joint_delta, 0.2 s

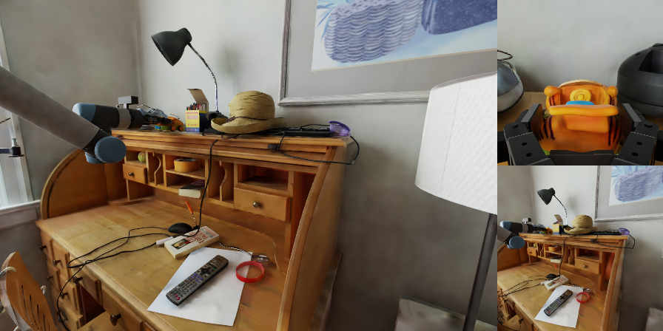R joints -192 -74 113 -217 -78 -1, 690 41 467, 100 0 -3, 0 -100 0, 63. Camera 124 -753 444, 83 52 -18, 53 -85 1

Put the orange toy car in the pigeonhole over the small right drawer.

R500500500500500500460
